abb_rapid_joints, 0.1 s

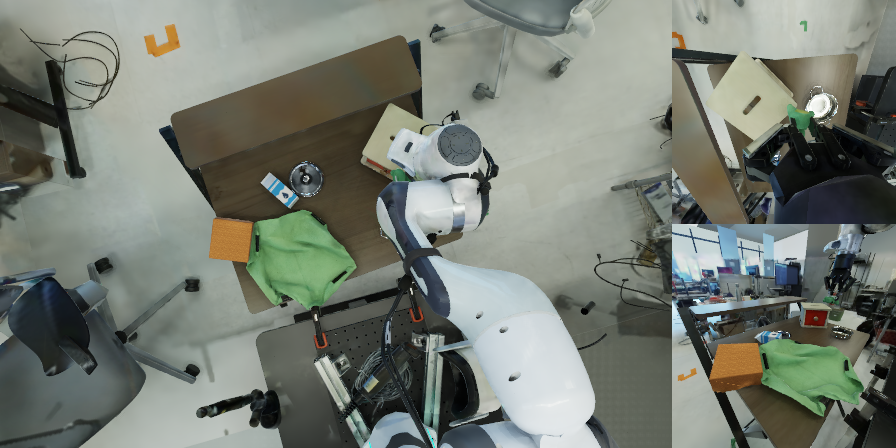R joints -36 31 23 -106 -14 135 -99, 627 -160 167, 3 2 -100, -100 -5 -3, 28. Camera 501 54 1126, 6 -2 -100, -22 -98 0
MoveAbsJ [-36.0,30.5,23.0,-106.1,-14.3,135.0,-98.7], vmax, fine, tool0;
g_MoveTo 28.1;

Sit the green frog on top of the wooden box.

MoveAbsJ [-31.6,37.7,20.6,-94.0,-16.2,128.8,-93.9], vmax, fine, tool0;
g_MoveTo 0.1;
